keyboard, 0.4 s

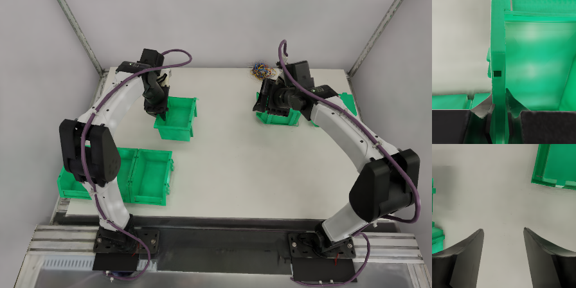R 151 663 509, -34 71 61, 92 38 8, 55. L -190 712 518, 8 94 32, 99 -5 -10, 7. Camera 851, -1 87 49, 100 1 0

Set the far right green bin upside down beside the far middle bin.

R> a39 r38 s34 k8 q7 j21 L> d17 r71 s13 i19 e8 l9 x7
